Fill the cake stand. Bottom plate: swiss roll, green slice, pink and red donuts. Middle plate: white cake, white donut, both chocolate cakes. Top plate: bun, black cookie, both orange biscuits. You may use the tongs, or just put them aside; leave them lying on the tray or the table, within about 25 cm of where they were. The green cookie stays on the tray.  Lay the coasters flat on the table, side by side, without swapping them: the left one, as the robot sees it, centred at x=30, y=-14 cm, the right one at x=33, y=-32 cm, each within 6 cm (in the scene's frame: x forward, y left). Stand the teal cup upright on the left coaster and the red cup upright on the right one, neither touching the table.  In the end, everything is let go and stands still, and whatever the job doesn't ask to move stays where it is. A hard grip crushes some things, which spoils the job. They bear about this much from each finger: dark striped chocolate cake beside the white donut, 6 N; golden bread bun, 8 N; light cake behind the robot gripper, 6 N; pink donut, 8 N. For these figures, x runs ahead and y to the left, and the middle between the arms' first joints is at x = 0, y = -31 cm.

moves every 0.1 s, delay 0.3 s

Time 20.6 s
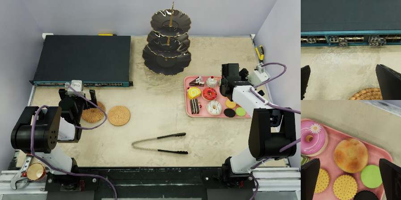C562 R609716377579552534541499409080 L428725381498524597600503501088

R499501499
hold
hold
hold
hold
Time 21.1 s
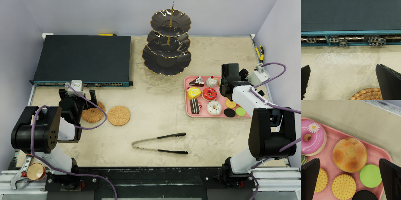C562 R609716377579552534541498409080 L428725381498524597600503501088

R507509504
R514519507
R516529509
R514537508
R505534506501496501500
R500527506502496502500
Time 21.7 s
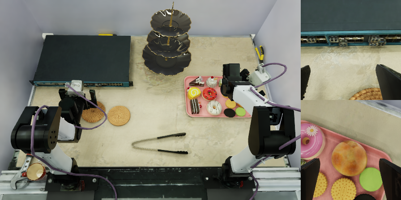C562 R612718377579552532539498408080 L428725381498524597600503501088

R498520506503496502500
R498517506503497502500
R499518503502497501500
R499519501
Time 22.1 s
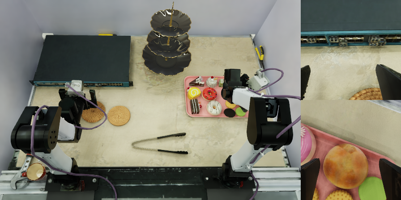C562 R615727378580552531539496408080 L428725381498524597600503501088

R499515500
R499510500
R499506500500498501482
R499505499500498501482
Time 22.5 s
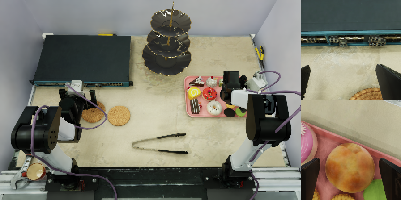C562 R614731379579552533539498408080 L428725381498524597600503501088

R499506498499498501486
R499506498
R499505498
R499504498
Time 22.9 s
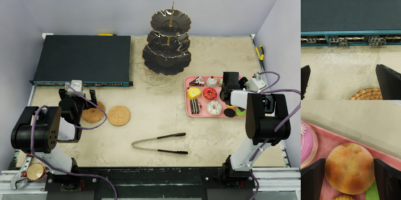C562 R614732380579551533540499408064 L428725381498524597600503501088

R499498498
R499492498
R499481498
R499470498
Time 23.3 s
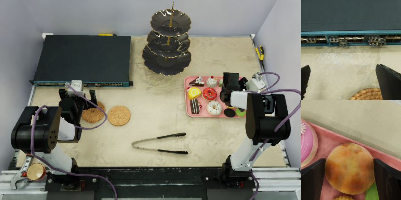C562 R615732380579551534541499409064 L428725381498524597600503501088

R499460498
R500452502
R500459503
R501470502
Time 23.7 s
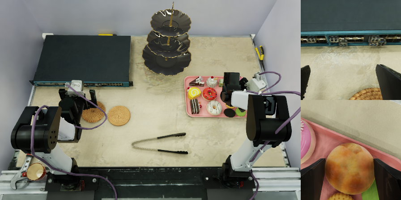C562 R614731378578553534541497409064 L428725381498524597600503501088

R501482500
R501485501
R501483503503501499500
R501483504503501499500
